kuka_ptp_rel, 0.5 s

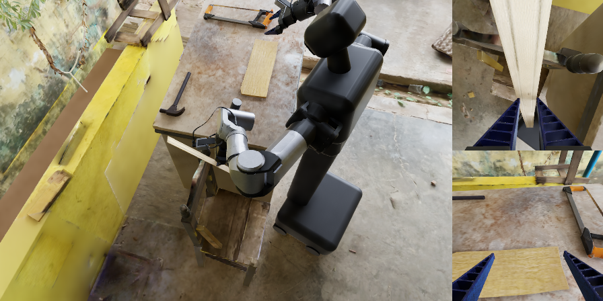R joints -19 -46 -28 -133 -60 91 -83, 440 -307 201, 79 24 -57, 30 -95 1, 103. L joints -21 102 -23 -139 72 80 -3, 275 379 65, 21 27 -94, 59 -80 -10, 27. Camera -109 811 1204, 29 -38 -88, -83 -56 -4

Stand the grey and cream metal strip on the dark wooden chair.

L: PTP_REL {A1 7.32, A2 -15.36, A3 -15.78, A4 -6.92, A5 -44.69, A6 8.14, A7 -12.23}
L: GRIP(0.0)
